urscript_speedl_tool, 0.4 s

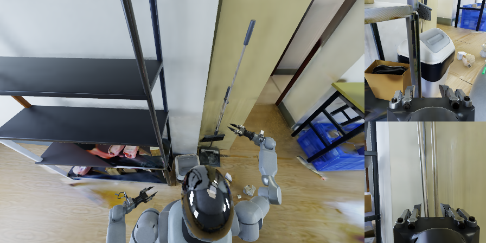R 384 883 705, -84 -4 54, 54 1 84, 38. L -228 1184 298, 67 45 59, 66 0 -75, 49. Camera 1491, -1 76 65, 100 1 0

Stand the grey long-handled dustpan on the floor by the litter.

speedl(in_tool([0.078, 0.045, 0.079, 0.18, 0.24, -0.06]), a=5) # right
rq_move(179) # right
speedl(in_tool([0.054, 0.080, 0.056, -0.09, 0.03, 0.06]), a=5) # left
rq_move(128) # left
